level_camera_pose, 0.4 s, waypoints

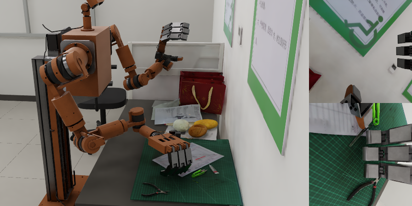R 114 840 1424, 4 100 9, 27 -10 96, 12, tips -135 -60 124, -116 -78 114, -89 -100 112, -68 -126 103. L 168 457 2171, 92 38 -8, 37 -92 -6, 121, tips -131 38 143, -217 178 106, -191 209 105, -162 233 93. Camera 866, 0 34 94, 100 0 0
R528710606504600509527490596012t500500500i500500500m500500500r500500500 L542614793592538492537408494121t500500500i500500500m500500500r500500500

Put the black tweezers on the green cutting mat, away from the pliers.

R518711611504600506523494597011m500500499 L542614793592538493537408493121i501499501m501499501
